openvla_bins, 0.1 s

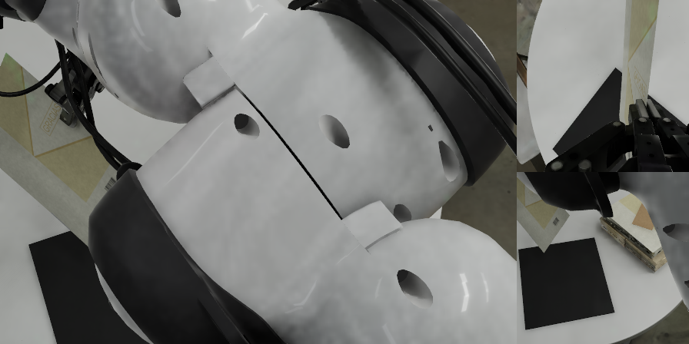R -217 -66 1004, -40 59 70, 48 -52 71, 4. Camera 1032, 0 -55 -84

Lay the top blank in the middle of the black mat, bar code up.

141 145 125 110 135 144 0
